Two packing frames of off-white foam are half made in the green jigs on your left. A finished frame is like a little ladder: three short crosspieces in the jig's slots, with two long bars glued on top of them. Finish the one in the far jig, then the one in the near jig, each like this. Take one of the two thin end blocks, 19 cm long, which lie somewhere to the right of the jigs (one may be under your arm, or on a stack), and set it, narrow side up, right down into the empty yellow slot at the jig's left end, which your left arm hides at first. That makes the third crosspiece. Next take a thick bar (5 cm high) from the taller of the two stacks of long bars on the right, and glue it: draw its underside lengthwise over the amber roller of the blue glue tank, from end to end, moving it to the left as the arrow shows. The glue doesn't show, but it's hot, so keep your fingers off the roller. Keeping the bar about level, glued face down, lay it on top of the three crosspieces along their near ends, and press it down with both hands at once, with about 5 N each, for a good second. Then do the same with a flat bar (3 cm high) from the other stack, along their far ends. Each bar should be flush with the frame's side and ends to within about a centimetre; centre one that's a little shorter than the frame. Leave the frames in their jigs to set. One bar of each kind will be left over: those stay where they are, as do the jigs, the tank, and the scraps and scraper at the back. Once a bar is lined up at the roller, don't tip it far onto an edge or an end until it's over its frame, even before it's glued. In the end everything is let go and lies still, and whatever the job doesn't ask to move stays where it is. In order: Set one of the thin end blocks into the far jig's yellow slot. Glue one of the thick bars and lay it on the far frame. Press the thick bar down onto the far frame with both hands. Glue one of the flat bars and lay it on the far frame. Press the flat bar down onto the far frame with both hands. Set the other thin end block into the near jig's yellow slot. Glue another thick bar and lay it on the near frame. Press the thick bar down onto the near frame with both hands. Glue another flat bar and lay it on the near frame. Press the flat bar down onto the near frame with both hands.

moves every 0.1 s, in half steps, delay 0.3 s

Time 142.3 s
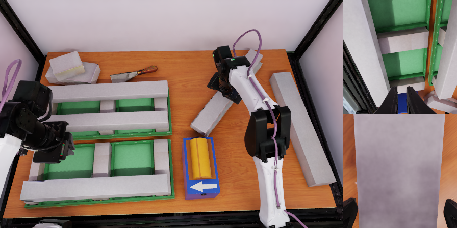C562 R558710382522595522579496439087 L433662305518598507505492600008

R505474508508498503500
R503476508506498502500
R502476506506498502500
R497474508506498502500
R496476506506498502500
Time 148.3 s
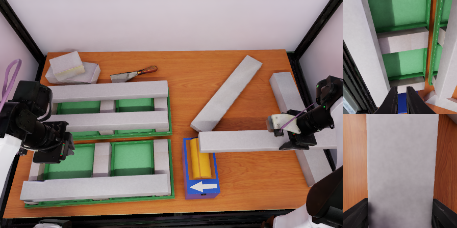C562 R584677321468595500497499600059 L433662305518598507505492600008

R495496490
R496500494
R496500498
hold
hold
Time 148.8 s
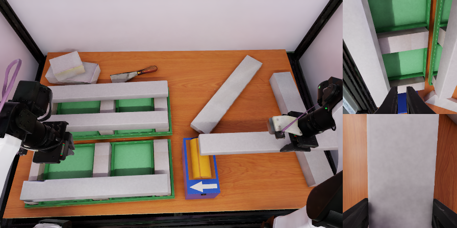C562 R584675319468595499496499600059 L433662305518598507505492600008

hold
hold
R502512502 L500500500500500500540
R506524502 L500500500500500500540
R512536505500500498500 L500500500500500500540
R517540511 L500500500500500500540
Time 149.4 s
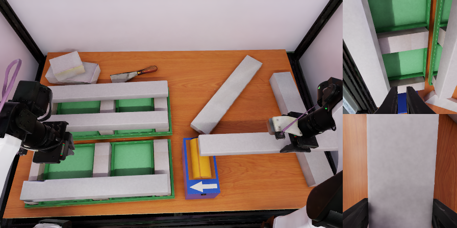C562 R583676319468595498496500600060 L433662305518598507505492600014

R517530517506498495500 L500500500500500500537
R515522517506498495500 L500500500500500500521
R509512517506498495500
R505512514504498494500
R481510511503500492500
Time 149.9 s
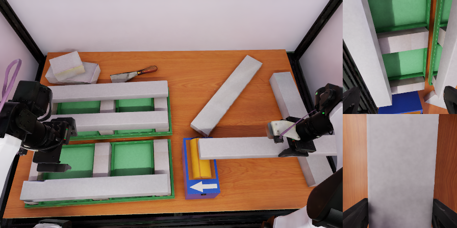C562 R584680317466594496496503600060 L433662305518598507505492600087

R457510509503500490500
R439508507503502488500
R427504506505502486500
R431504508505506484500
R431506508503510484500
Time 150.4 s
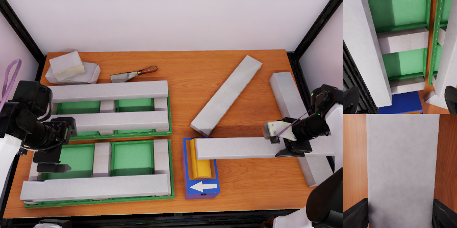C562 R580682317467594496496502600059 L433662305518598507505492600088

R433508511503512484500
R433510511503512484500
R435512513503514484500
R435512513503514482500
R435512515503514482500
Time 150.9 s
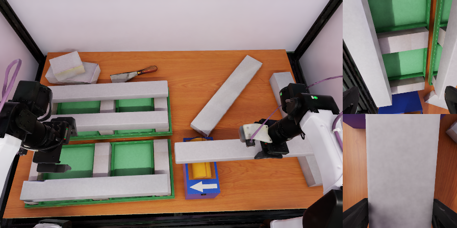C562 R563681315470595497494501600060 L433662305518598507505492600088

R435514515502514480500
R436514517502516480500
R438514517504516478500
R438516521504516478500
R436518523502516480500
